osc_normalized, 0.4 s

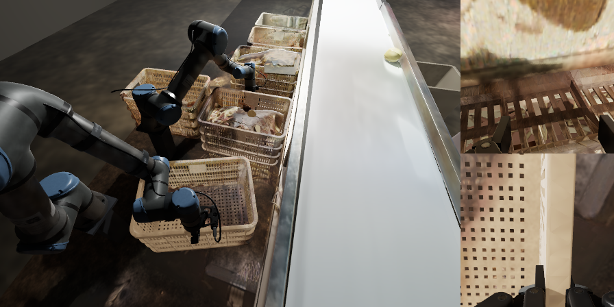R 459 -214 245, 0 0 -100, 39 -92 0, 14. L 455 762 98, 20 -44 -88, 98 1 22, 70. Camera 670 -434 1122, -18 59 -79, 95 30 0

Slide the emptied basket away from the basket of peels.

[-0.012, -0.374, 0.001, -0.010, 0.010, -0.106, 1.00, 0.000, 0.000, 0.000, 0.000, 0.000, 0.000, -0.59]
